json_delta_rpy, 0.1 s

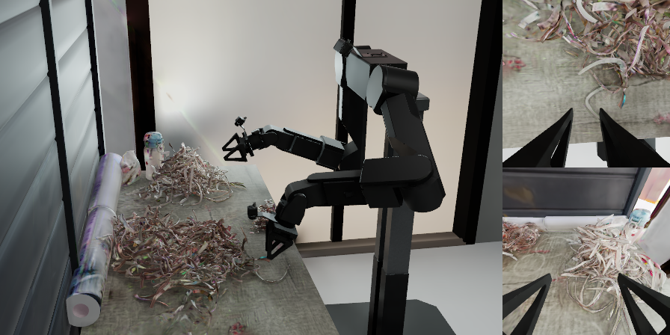R 442 -230 168, 93 -1 -37, 0 -100 1, 99. L 370 388 99, 40 -1 -92, -3 -100 0, 39. Camera 572 1780 848, -10 -93 -34, -99 11 0

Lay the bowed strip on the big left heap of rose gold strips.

{"left": {"position": {"x": -0.2, "y": 0.1, "z": -5.4}, "grip": 0.40}}
